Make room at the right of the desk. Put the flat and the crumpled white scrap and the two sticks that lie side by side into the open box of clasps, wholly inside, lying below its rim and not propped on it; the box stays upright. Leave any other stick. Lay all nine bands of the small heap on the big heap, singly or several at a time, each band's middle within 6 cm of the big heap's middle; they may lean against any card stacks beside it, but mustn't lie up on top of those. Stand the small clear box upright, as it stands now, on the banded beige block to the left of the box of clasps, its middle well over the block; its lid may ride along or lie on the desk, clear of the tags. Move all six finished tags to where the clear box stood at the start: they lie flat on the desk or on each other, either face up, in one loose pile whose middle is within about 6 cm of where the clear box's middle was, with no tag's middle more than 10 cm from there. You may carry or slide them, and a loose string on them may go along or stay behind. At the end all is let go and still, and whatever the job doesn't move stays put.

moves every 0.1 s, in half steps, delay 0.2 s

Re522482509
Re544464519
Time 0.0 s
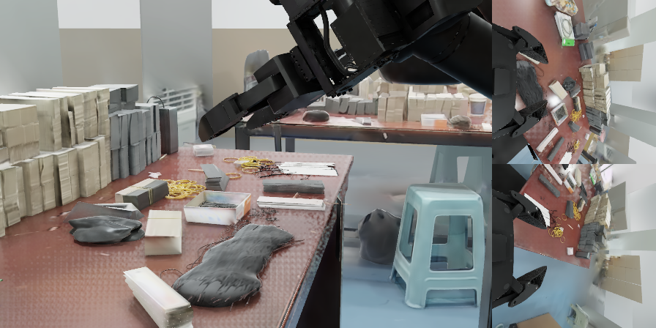C513 R543537664418557489487500599092e642518603 L489539453436556553562497578093e603520456

R504504498e553452525
R506506498e551448525
R506508498e549446525
R506508498e545444527
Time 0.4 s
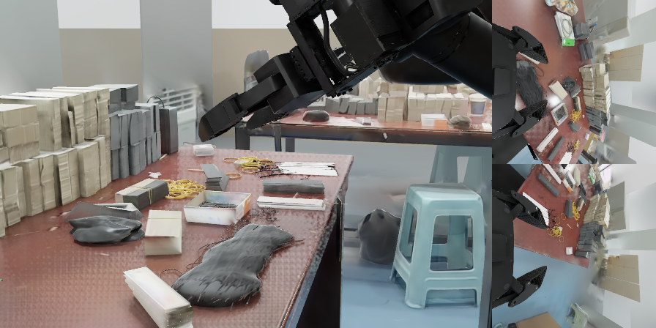C513 R542536664418556490488500599092e647512605 L489539453436556553562497578093e603520456

R504506498e547434531
Re547426535
Re545420539
Re541418539
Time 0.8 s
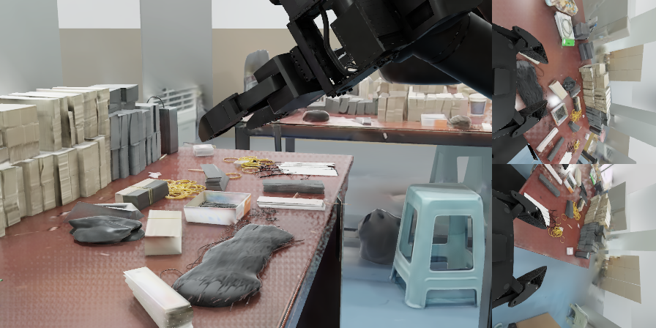C513 R543537664418556489487500599092e655503610 L489539453436556553562497578093e603520456

Re537414541
Re531412543
Re523428535
hold
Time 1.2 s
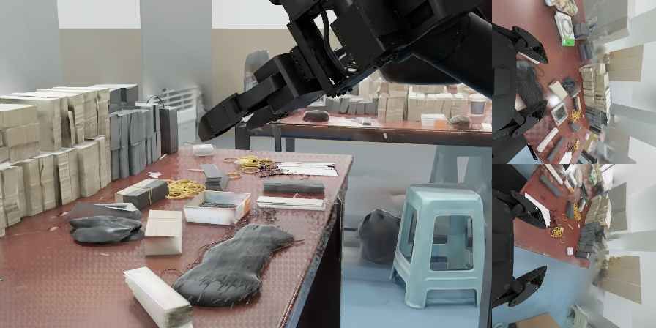C513 R543537664418557489487500599092e661492615 L489539453436556553562497578093e603520456

R496496502
R496496502
R498498502
hold
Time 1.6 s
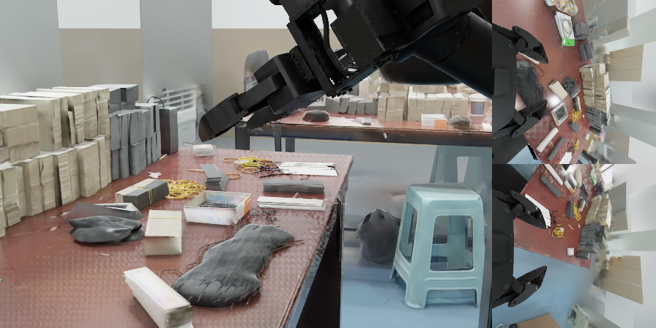C513 R543537664419557489487500599092e663486618 L489539453436556553562497578093e603520456

hold
hold
hold
hold
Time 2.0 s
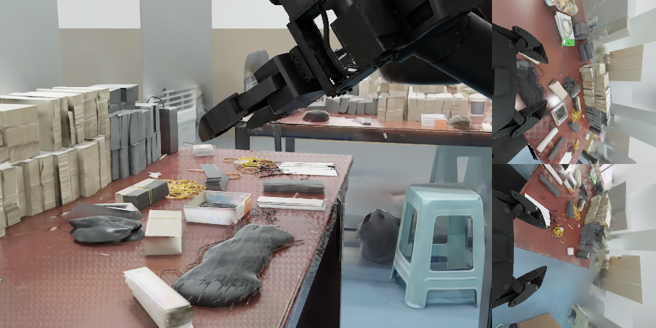C513 R543537664418557489487500599092e663484619 L489539453436556553562497578093e603520456

R482510488500504496500
R465520477500506492500
R431530446498508486489
R408544432498512482489
R392544414498510482482
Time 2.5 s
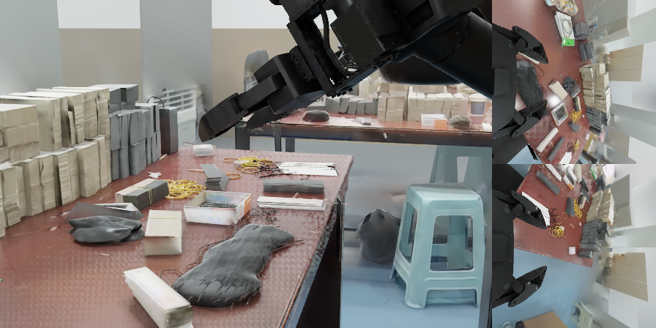C513 R537543661423563495495502600091e658488624 L489539453436556553562497578093e603520456

R390546417498512480487
R386542417498512480483
R382538419498512482489
R378540421496514484484
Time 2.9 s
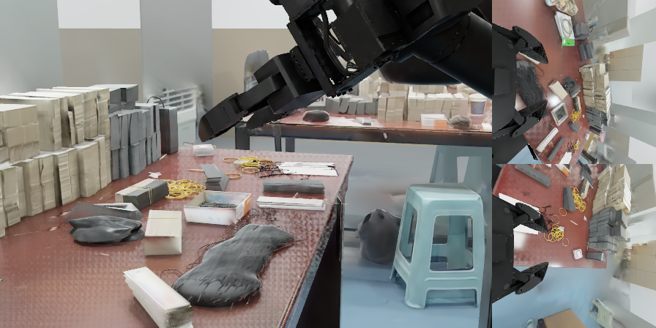C513 R521554648433575502506503600074e643500635 L489539453436556553562497578093e603520456

R376540417494514484489e314582486
R376544415494514482484e326548484
R388552423495514478489
R388554415495514478484
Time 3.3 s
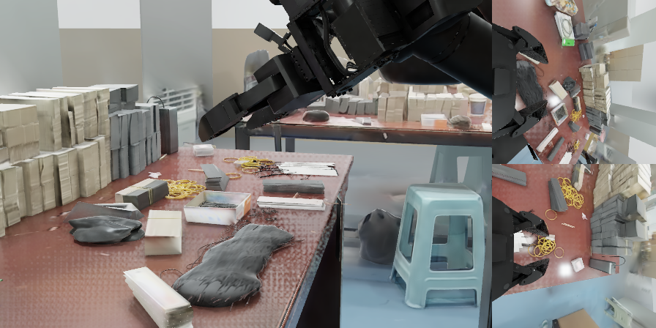C513 R500565634446584508519503598057e608519635 L489539453436556553562497578093e603520456

R388550417495516478488e349500457
R408540428496512482487e379484473
R431532450500508484492
R453520469500506490494
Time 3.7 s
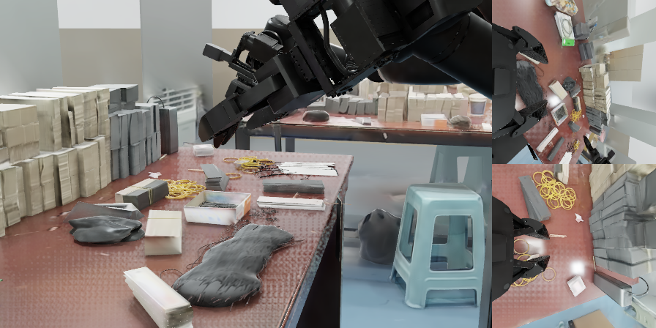C513 R480576619461592511531502595040e579523627 L489539453436556553562497578093e603520456

R468508479
R484502494e484490506
R492498496e492492510
R498496502
